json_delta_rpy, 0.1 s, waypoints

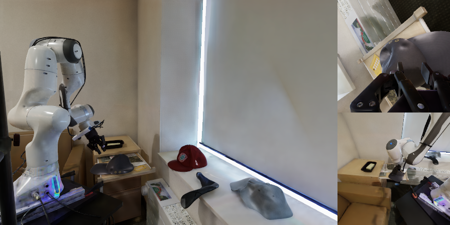R 389 87 116, 18 -50 -85, -21 82 -53, 40. Camera -369 -801 521, 88 45 -12, 46 -89 2

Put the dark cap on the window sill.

{"arm": {"position": {"x": 18.7, "y": 42.3, "z": -24.0}, "rotation": {"roll": -4.0, "pitch": -1.4, "yaw": 2.6}, "grip": 0.44}}
